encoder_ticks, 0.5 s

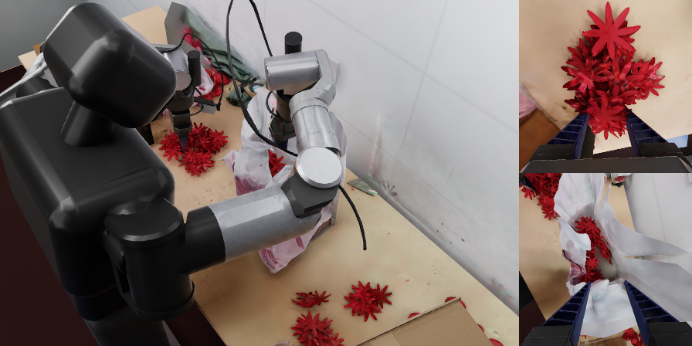R joints -91 -31 55 -75 -76 87 -103, 478 5 267, 20 22 -95, 95 -28 13, 64. L joints -35 64 -38 -84 68 78 88, 350 384 49, 0 1 -100, -35 -94 0, 61. Camera -114 -619 1141, 40 52 -75, 80 -61 0
1015,1690,2679,1196,1186,3043,879,64,1655,2778,1615,1095,2818,2933,3051,61

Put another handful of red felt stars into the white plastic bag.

1015,1690,2679,1196,1186,3043,879,64,1650,2814,1635,1045,2842,2964,3033,21
